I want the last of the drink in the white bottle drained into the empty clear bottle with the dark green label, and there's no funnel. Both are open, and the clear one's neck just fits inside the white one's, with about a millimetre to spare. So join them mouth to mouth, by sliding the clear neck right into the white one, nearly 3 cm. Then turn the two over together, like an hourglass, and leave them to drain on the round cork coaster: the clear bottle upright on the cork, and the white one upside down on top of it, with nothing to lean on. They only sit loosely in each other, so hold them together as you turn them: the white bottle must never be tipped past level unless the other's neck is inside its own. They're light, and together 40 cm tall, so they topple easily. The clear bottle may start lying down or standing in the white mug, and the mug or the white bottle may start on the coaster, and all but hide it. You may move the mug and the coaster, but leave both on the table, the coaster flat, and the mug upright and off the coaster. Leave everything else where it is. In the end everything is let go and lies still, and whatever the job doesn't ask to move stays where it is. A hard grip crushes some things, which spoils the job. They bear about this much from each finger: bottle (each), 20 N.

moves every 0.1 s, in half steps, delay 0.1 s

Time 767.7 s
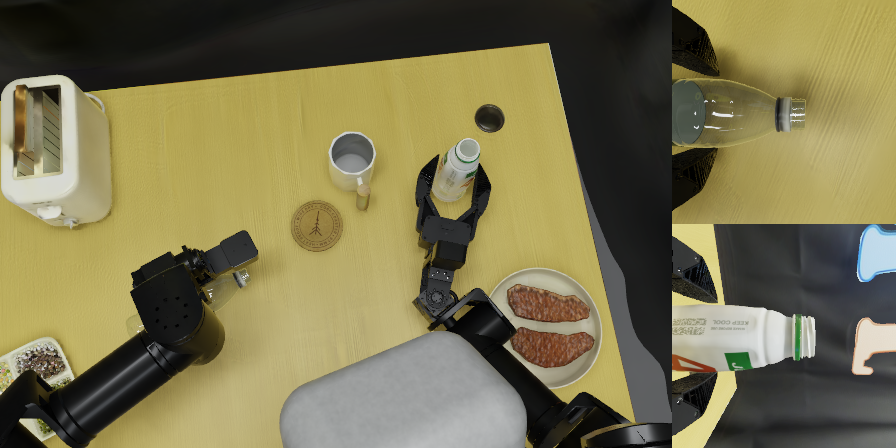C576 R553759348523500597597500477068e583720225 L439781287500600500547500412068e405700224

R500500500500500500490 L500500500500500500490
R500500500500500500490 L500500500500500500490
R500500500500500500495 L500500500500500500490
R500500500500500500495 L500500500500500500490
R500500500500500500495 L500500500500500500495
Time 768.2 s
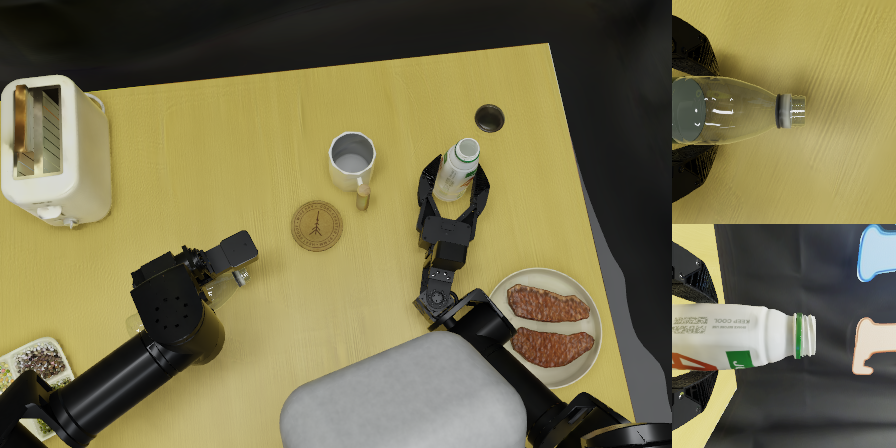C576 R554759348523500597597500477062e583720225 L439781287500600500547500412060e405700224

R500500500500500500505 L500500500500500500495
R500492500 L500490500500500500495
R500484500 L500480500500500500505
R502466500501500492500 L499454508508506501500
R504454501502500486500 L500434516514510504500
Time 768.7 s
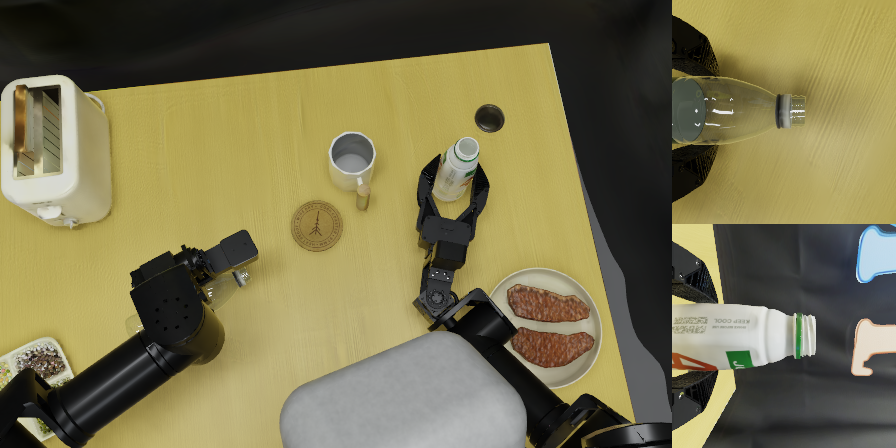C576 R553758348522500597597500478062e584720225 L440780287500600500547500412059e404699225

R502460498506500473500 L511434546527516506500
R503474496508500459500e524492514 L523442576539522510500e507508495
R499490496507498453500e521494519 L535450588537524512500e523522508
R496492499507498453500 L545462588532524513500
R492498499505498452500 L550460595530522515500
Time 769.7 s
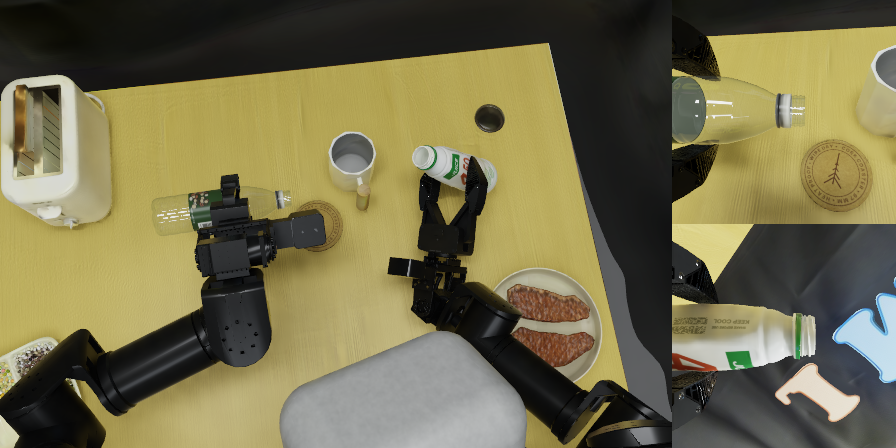C576 R551752346512479597570432477062e591718229 L458752327486584552508553416059e415702238

R463498504501498454500 L582442569518516517500
R457498505499498457500 L584444560516514517500
R455490503499498467500e482506501 L583460541512510514500e569506539
R453482503499498478500 L579478526509508509500e567512525
R466486499500500490500 L557500509503504505500
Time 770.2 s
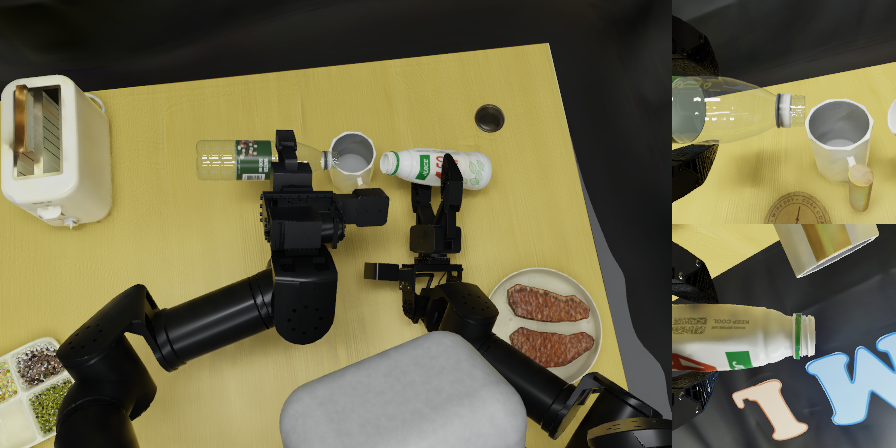C576 R542752347502477597540411478062e588719231 L478739341482574565490564424059e430702252

R472488498 L538506504
R482488501 L520504501
R488490502 L514500502
R493492503 L506498503
R495494503
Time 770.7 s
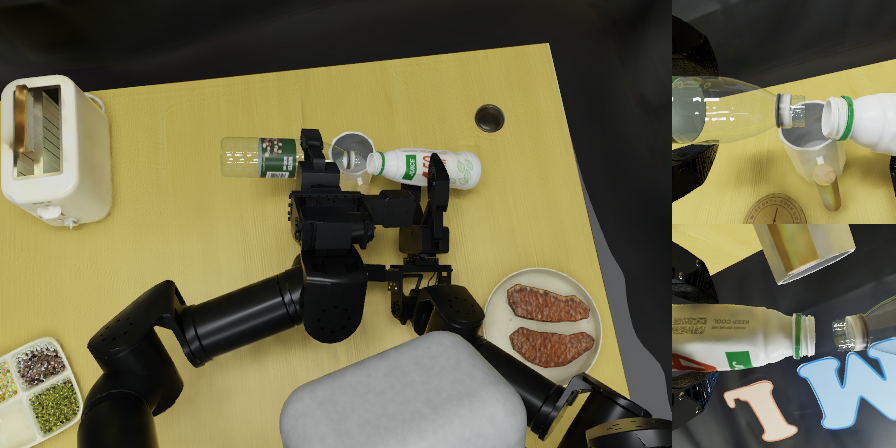C576 R537751346502478597537410479062e586719231 L485740342481573566488565425059e438704254

R497494504
R498494502
R500496502
R500496502
R500496502
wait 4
R495502505
R488504510501498504500
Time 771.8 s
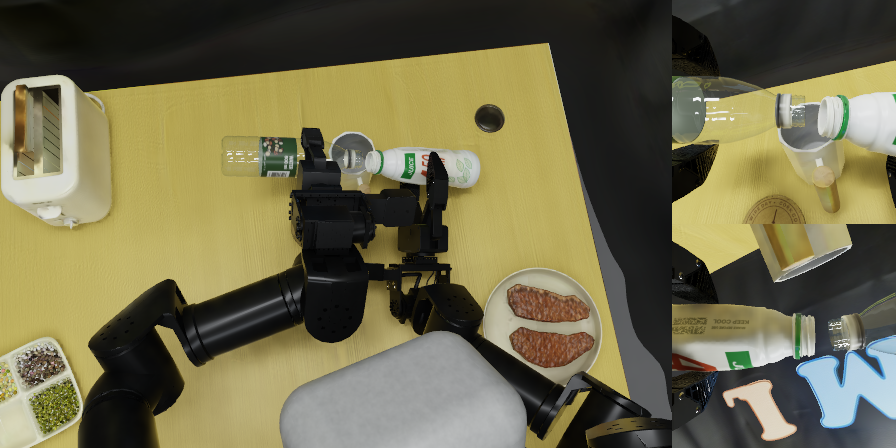C576 R536750347502477597538410478062e585719231 L486740342481573566488565425059e438704254

R487500508
R490498502
R490498498
R490498498
R492498499
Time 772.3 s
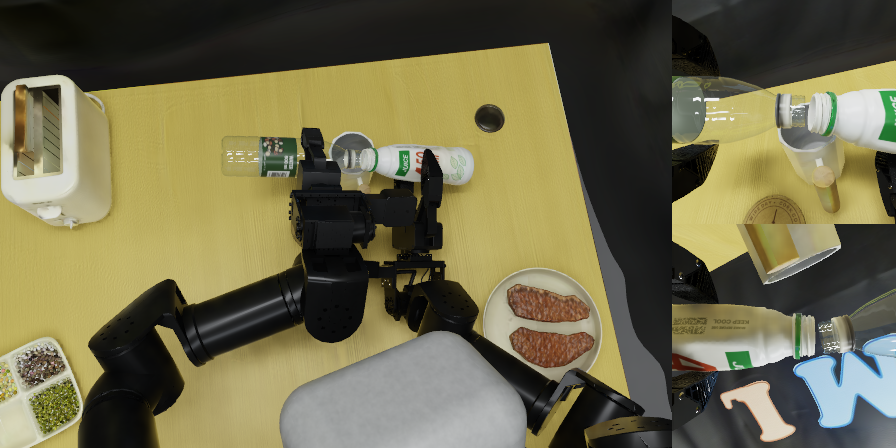C576 R534750348501477597539411478062e584720232 L486740342481573566488565425059e438704254

R492498499
R492496499e504498511
R494496499e506496513
R498492500
R498492498
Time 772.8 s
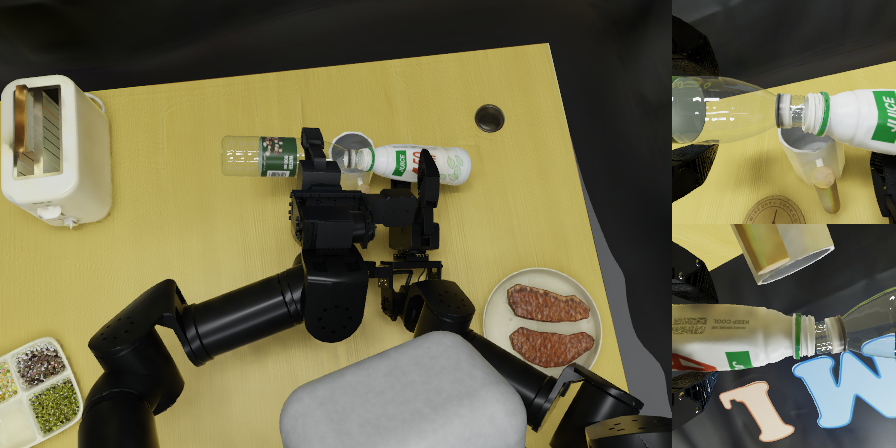C576 R532749348501477597539411478062e584719234 L486740342481573566488565425059e438704254

R500494498
R500494498500500498500
R499490496499502494500
R495486495500502490500
R494490497
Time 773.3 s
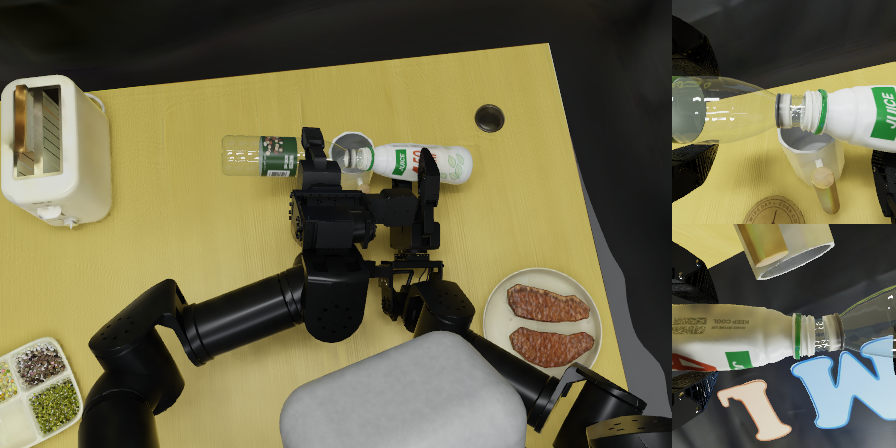C576 R532747347501477597536409478062e585719233 L486739342481573566488565425059e438704254

R496496499
hold
hold
R498496498501502494500
R496494497500504488500
R490492498500504488500
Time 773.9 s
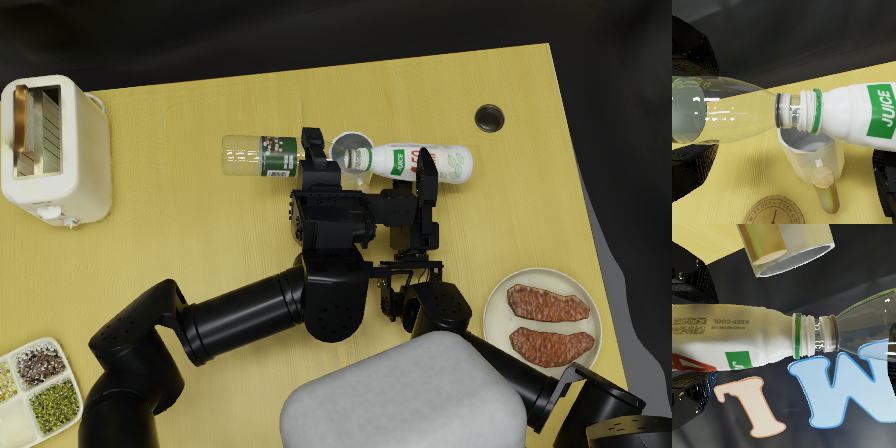C576 R532746347501477597533408478062e585719233 L486739342481573566488565425059e438704254

R486490498500502488500
R482490497500502490500
R480492497499502494500
R480494497
R484496498
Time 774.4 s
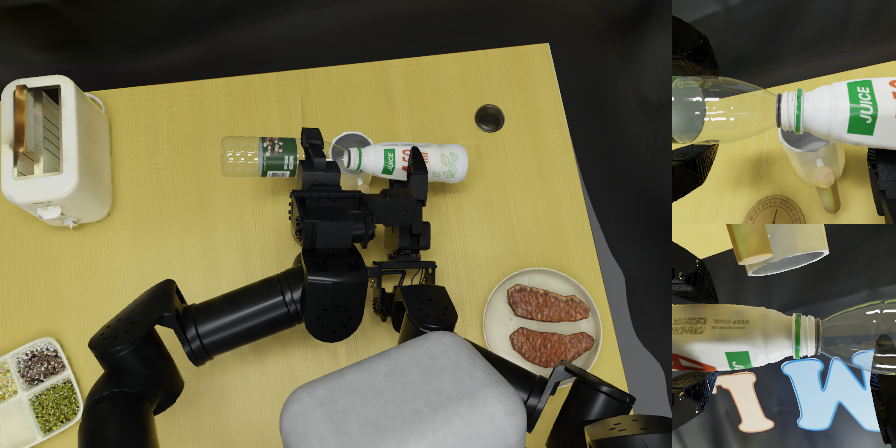C576 R529744346502477597522405477062e582720234 L485740342481573566488565425059e438704254

R492498499
Re503498509
Re505498509
hold
hold
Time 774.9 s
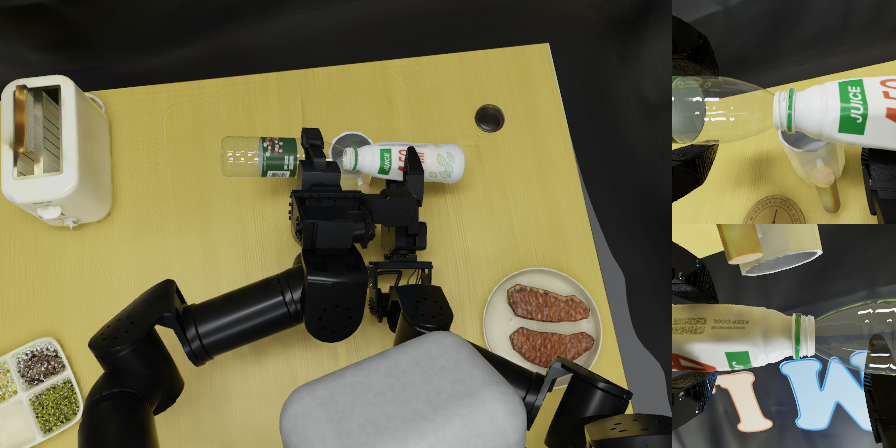C576 R528743346502477597522405477062e582719235 L486740342481573566488565425059e438704254

hold
R498496500500498498500 L498500498501500496500
R496492499503498496500 L499500496501498494500
R496484499504496488500 L497502493504496488500
R496476499507494483500 L497502491507496483500
R492466499510492475500 L496504487508494475500
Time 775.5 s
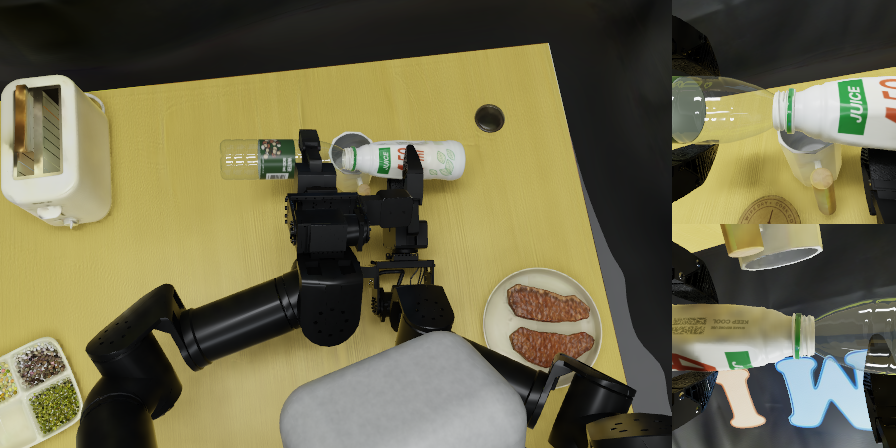C576 R527741346499475597517405475062e584719237 L485740341485572567493567426059e437705251

R488460498511490471500 L494504485509492471500
R483454495511488467500 L495504483511490465500e495540430
R481450495514488464500 L497504481514488462500e501546415
R475450492514488462500 L495508479512486459500
R473452492514486462500 L497506479512488459500
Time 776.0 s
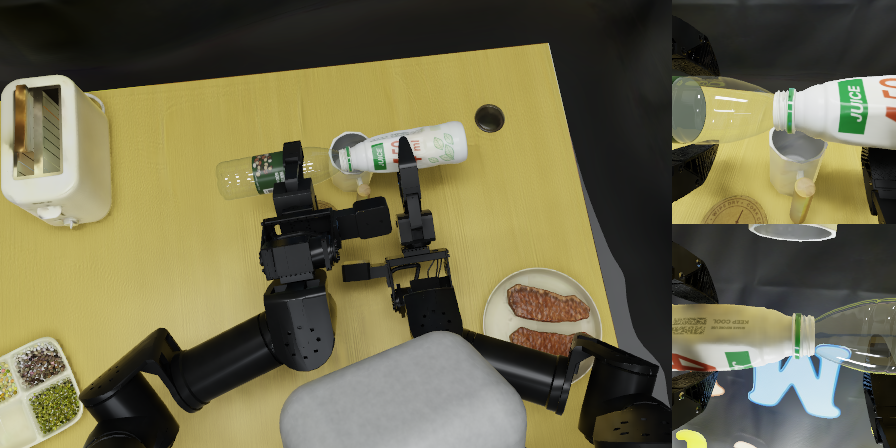C576 R524729346482467593492406466062e592715243 L484741338499567574519573435059e435713236

R469452489514486462500 L499506480514488462500
R468454487516486462500 L501506482514488462500
R466458485516486462500 L503506482512488459500
R464460484516486462500 L503506482512488459500
R462464482514486462500e532466527 L504506484514488460500
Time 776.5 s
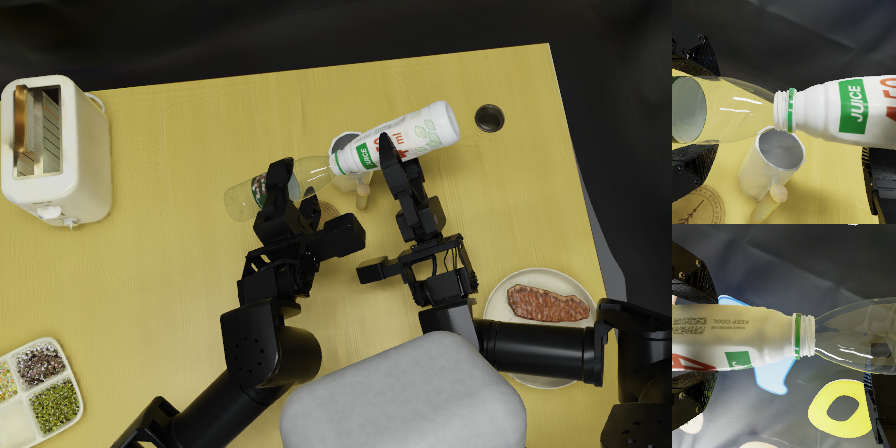C576 R517717343461465585466419452062e602706254 L485743334512554583550569448059e438720214

R460466482514488462500e535464522 L504506484514488460500
R459472479514488462500 L504508484514488462500
R457474479516486462500 L506506487514488462500
R457478477514486460500 L508508487514490462500e508492449
R455482477514488460500 L510508487516490462500e498490459
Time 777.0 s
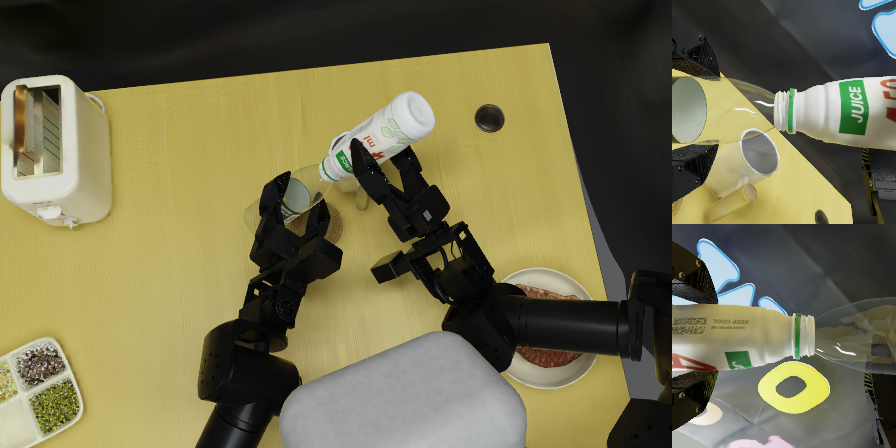C576 R508709339444470577449440439062e609697260 L486744331519539590574555461059e445721194

R455484475516488462500 L510504489516490462500
R456490473514488462500 L510506487514490462500
R458492473514488462500 L512504490516488462500e500496488
R458496473514488464500 L511504492516488464500e492500501
R463500476513490468500e515472508 L511504494515492470500
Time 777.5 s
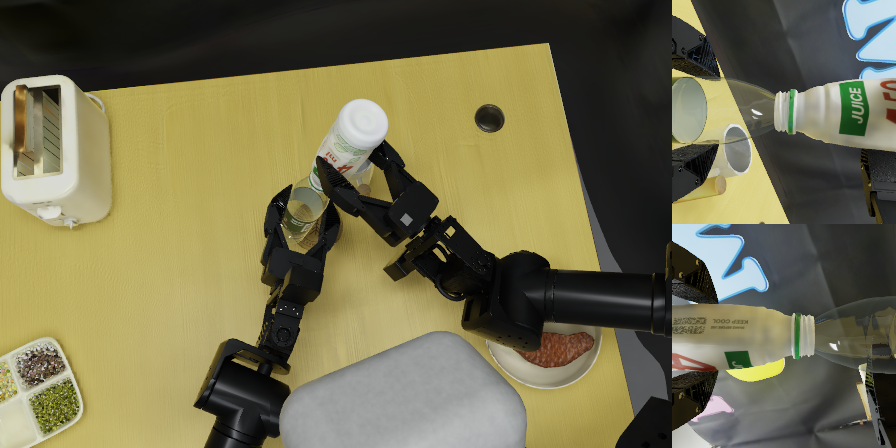C576 R495704332426484565440472425062e616685266 L489746328518517597594526478059e446719186

R467500479513492470500e511478506 L511500496514494472500
R474502482510494475500 L509498497512494476500
R478502484509494479500 L508496499509494479500e488504522
R483502489507496483500 L506496501507494483500e478504527
R487504492504496484500 L506496501508498489500
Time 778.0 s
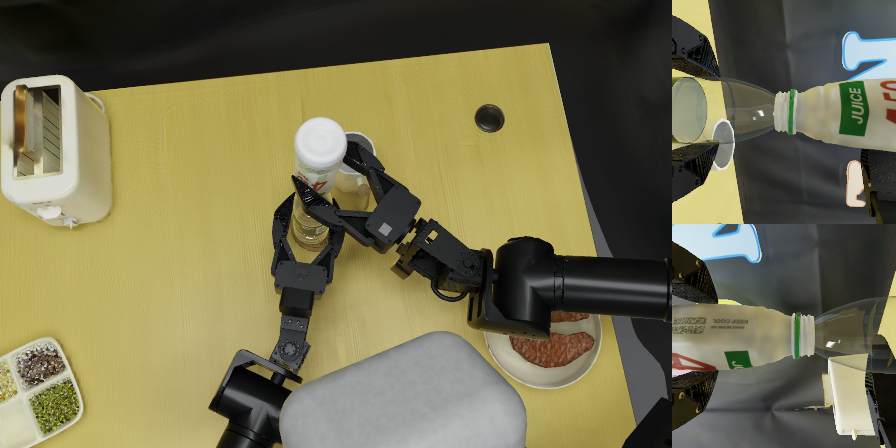C576 R487704326419495559441493419062e618680269 L491746327514503599599506486059e447719188

R493504495504498490500 L504496501505498493500
R498504498503498494500 L504498501503498494500
R500504500 Le481500515
R502504502 Le477500515
R504504503 L502496502
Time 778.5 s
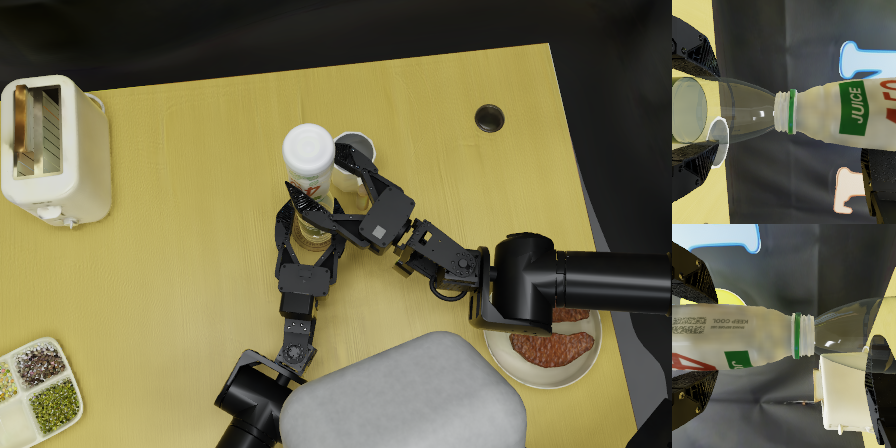C576 R485704325418499557443499418062e618678270 L491746327512500599599500488059e445720191

R504504503
R502504502
R502504502
R502504500
R502504502
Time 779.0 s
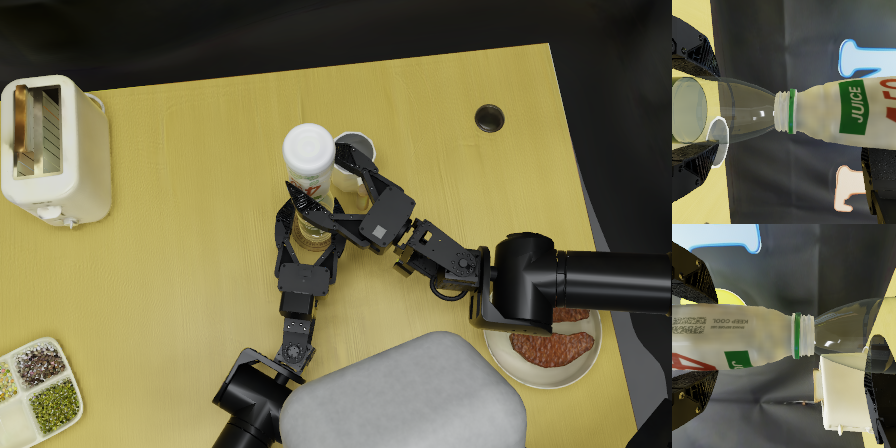C576 R485704325418499557443499418062e618678270 L491746327512500599599501488059e444720192

hold
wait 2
R502506500 L500502500
R502508500 L500504500
R500510500 L500506500
R500508500 L500504500e479500515
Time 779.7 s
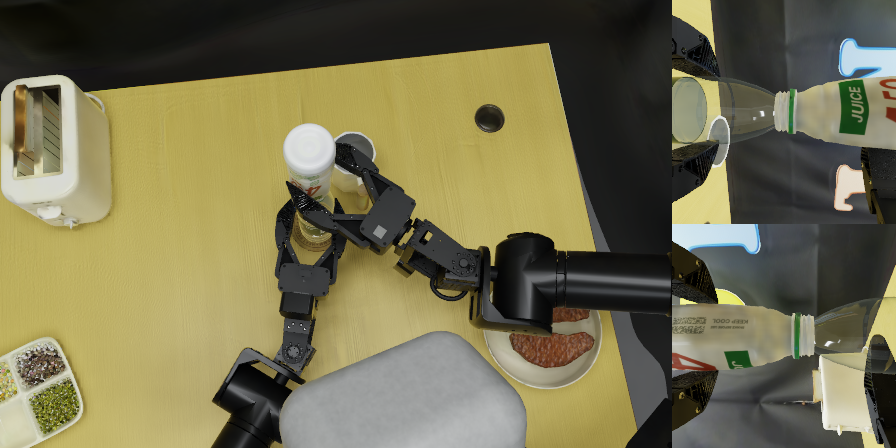C576 R485704325418499557443499418062e618678270 L491747327512500599599501488059e444720192

R502510500 L500506500e477500519
R502510500 L500506500
R500512500 L500508500
R500510500 L498506500
R500510500 L500506500
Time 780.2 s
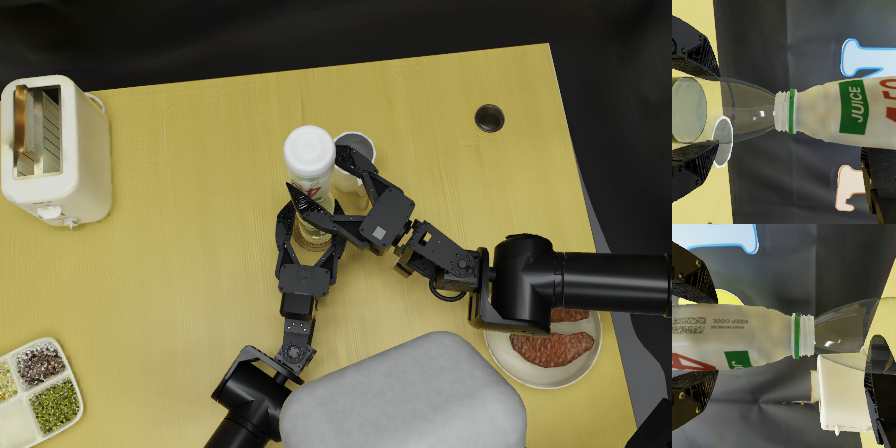C576 R485706325418499557443499418062e617679270 L491748327512499599599501488059e441720195

R502512500 L500508500e488500512
R500500500 L500500500
R500500500500500500500
R500500500
hold
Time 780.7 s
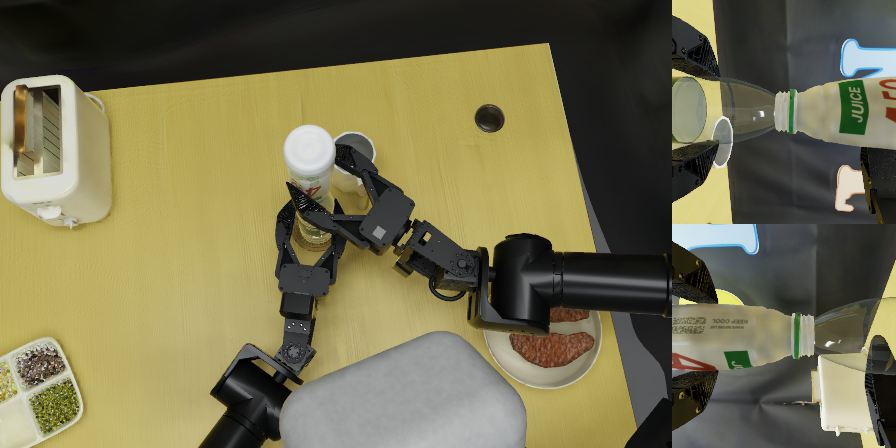C576 R485706325418498557443499418062e617679270 L491748327512499599599501488059e439720196

hold
Le509502495
R500500498500500500530 L498502500500498498534
R500500500500500500530 L498502500500498498533
R500498500500500500524 L498504500500500500526e495500505
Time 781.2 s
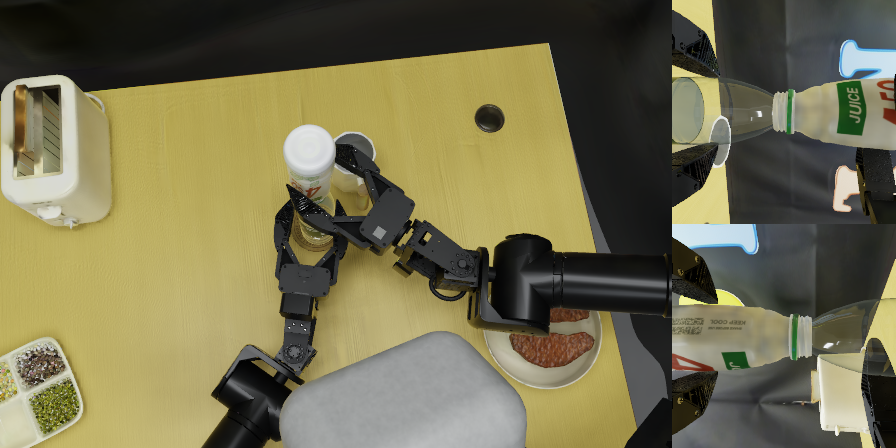C576 R485707325418499557443499418074e617679270 L491748327512498599599500488073e440720196

R498494498500500500510 L498508500500500502511e493500505
R498494498 L500506500
R498494500
R500496500
R500496500
